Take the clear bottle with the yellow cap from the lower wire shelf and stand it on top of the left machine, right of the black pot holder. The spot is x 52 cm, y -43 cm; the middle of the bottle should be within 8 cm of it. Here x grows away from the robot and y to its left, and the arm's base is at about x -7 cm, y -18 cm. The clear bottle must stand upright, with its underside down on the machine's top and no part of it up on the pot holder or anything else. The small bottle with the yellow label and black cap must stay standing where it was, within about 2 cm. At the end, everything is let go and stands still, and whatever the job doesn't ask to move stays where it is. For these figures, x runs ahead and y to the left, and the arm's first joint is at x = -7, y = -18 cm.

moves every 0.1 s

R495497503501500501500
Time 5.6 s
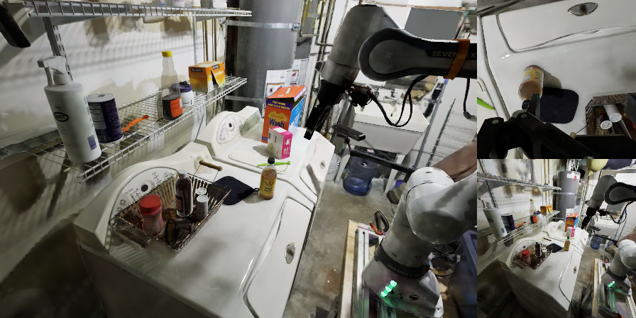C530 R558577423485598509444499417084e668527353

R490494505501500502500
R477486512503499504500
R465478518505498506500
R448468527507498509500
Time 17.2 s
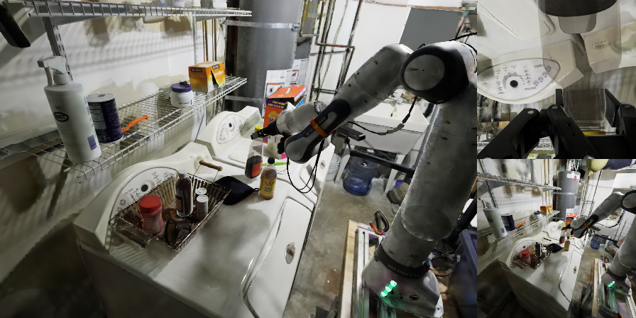C530 R522613496447559561424498435039e611517394

R500506500
R501505500
R501503501
hold
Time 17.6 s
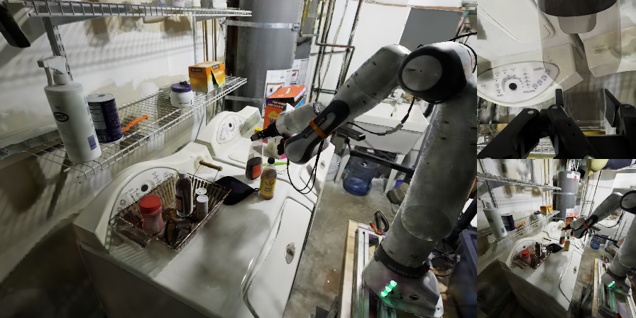C530 R522615496447560560425500434039e610517395

hold
hold
hold
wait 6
R501504499
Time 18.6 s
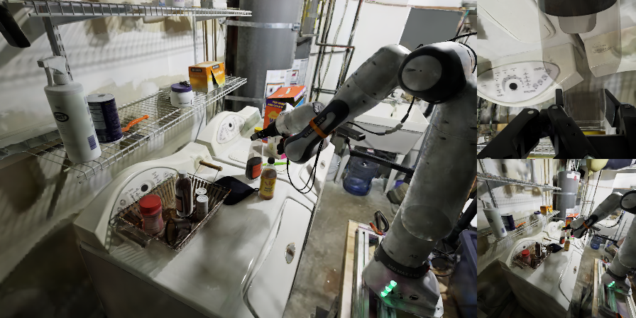C530 R522615497447560560424500435039e610517395

R501509499
R501514499
R501518499
R500518499
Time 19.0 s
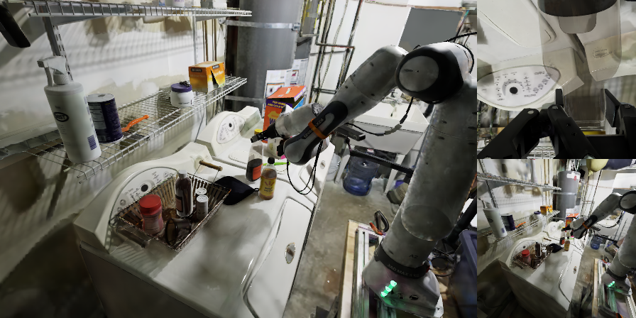C530 R522618497448561560424500435039e609518396

R500515499
R500510500
R500505500
R500502500
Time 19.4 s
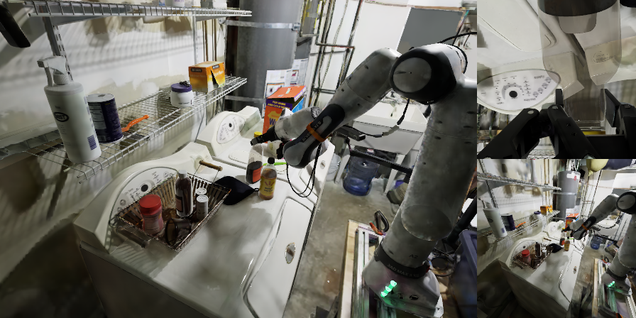C530 R522620497448561560424500434039e607519397

R500502499
R500502499
R500502499
R500502499
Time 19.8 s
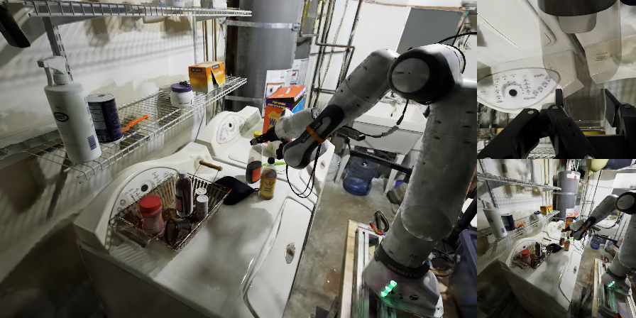C530 R522620497447560560424500434039e607519398

R501502499
R501502498
R501502498
R501502498
R501502498
R501502498
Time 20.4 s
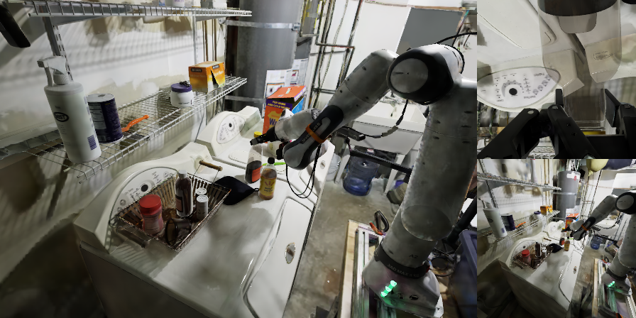C530 R522620497447559561424500435039e606519398

R501502498499501500528
R501502498499500500528
R501502498499500500528
R500502498499500500523
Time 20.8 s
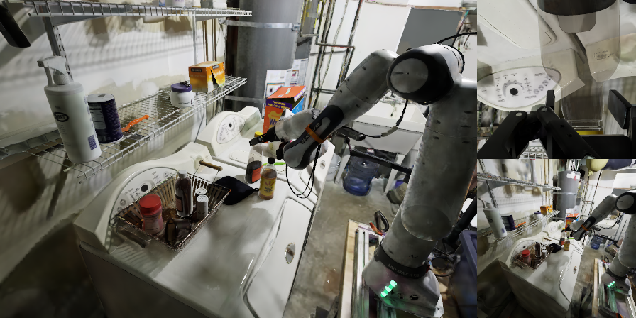C530 R522620497447559561424499435061e606519398

R500503498499500500511
R501503498
R501502498
R501502499
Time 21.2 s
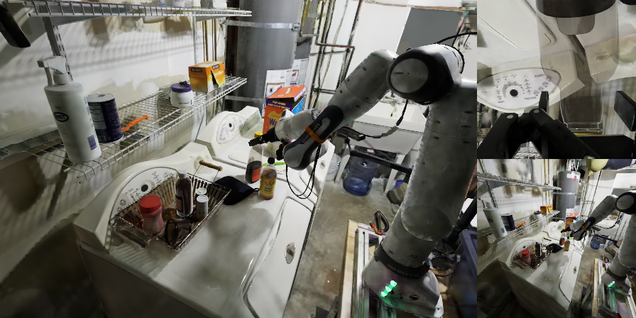C530 R522621497447560561424499435067e606519398

hold
hold
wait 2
R502497496500499499517
R505495493499499498517
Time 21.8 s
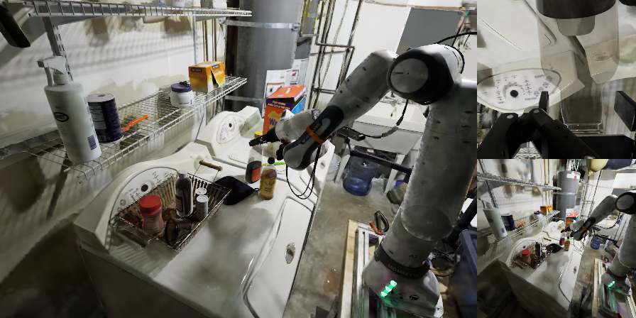C530 R522621496447560561424499435072e607519398

R512487485497499497516
R519479477496499496506
R526466468494499494500
R532456461493499493500
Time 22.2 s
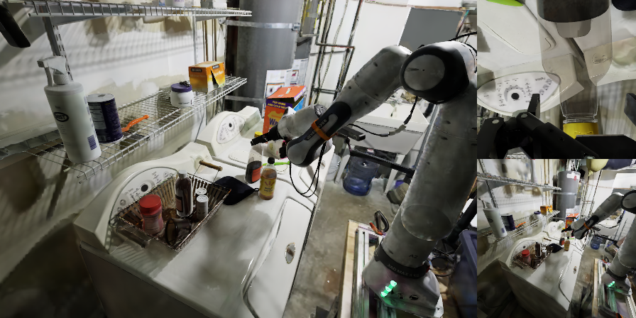C530 R525617493449564558424498435083e613517392

R533453461493499493500
R532454462493499493500
R527464469495499494500
R522475477496499495500
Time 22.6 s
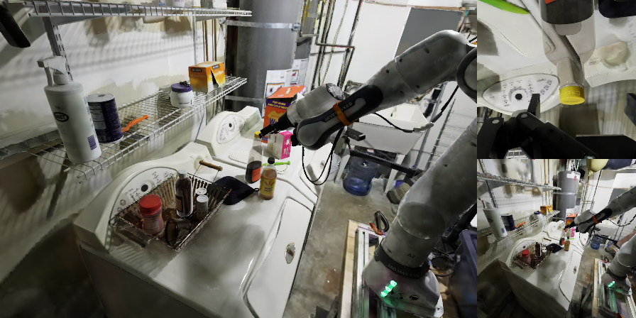C530 R532604484453570554424499436083e627513377

R514487485498499497500
R508496492
R504500496
R502501498
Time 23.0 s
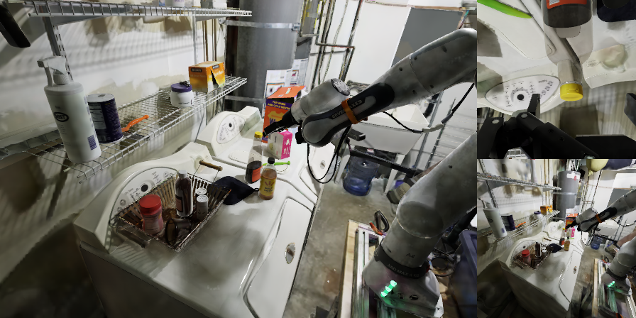C530 R535602482454571554424499436083e631513372

R502499498
R501499499
R501498499
R500498499
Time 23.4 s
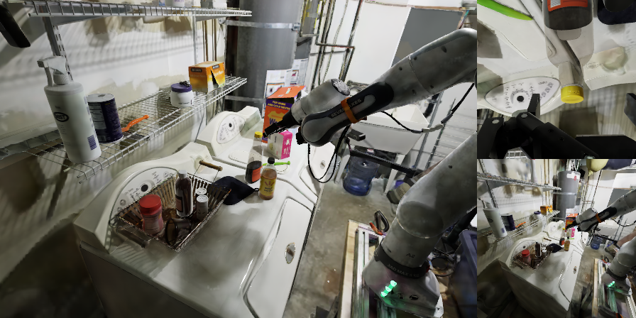C530 R535603482454571553424500435083e631513372

R500497499
R499496499
R499497499
R499497499
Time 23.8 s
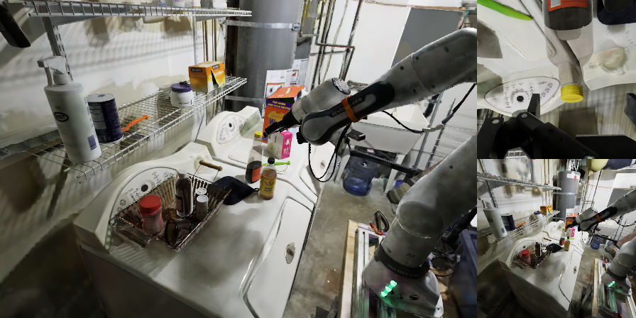C530 R536602481454572553424500435083e631513371

hold
hold
hold
hold
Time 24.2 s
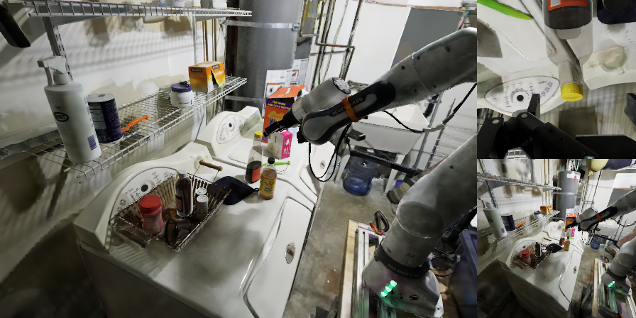C530 R536602481454571553424500435083e631513371

hold
hold
hold
hold
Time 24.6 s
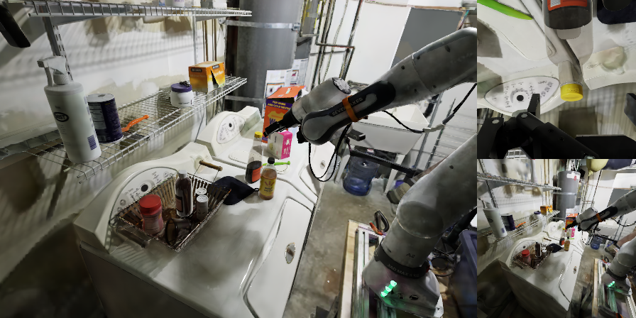C530 R536602481454571553424500435083e631513371

hold
hold
hold
hold
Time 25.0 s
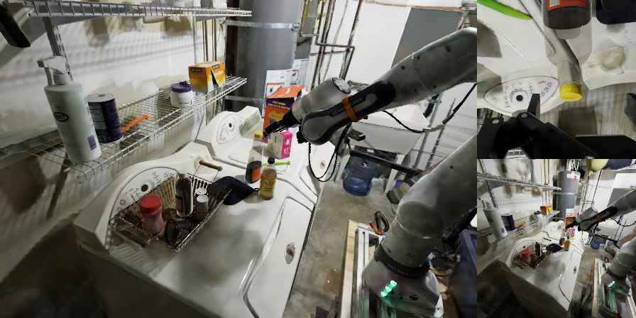C530 R535602481454571553424500435083e631513371

hold
hold
hold
hold
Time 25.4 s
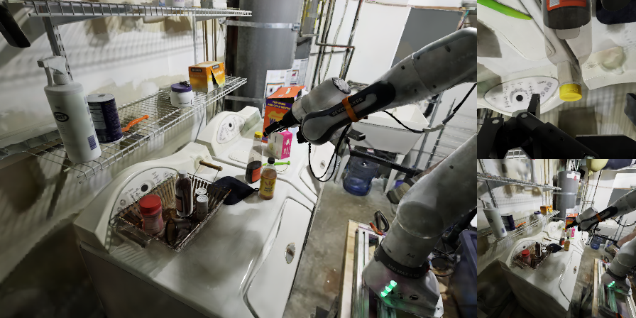C530 R535602481454571553424500435083e631513371

done
